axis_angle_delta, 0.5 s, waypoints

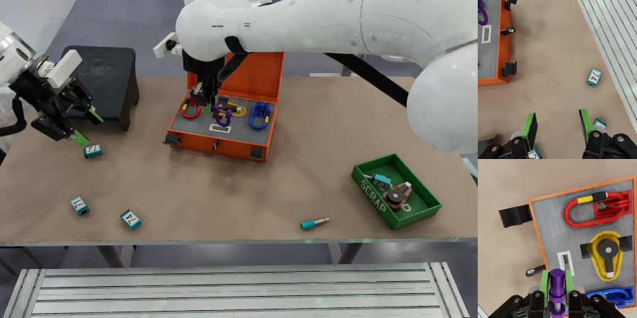R 542 60 140, 0 4 -100, 91 -42 -2, 17. L 417 300 179, -12 -57 -81, -97 22 -1, 53. Camera -135 12 713, 66 -3 -75, -2 -100 2

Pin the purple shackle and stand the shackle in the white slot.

right position: 1.2 0.9 -1.3; rotation: -0.23 -0.02 0.97 8.1; gripper: 0.0
left position: 0.0 0.1 0.0; rotation: 0.82 0.44 0.36 0.1; gripper: 5.3
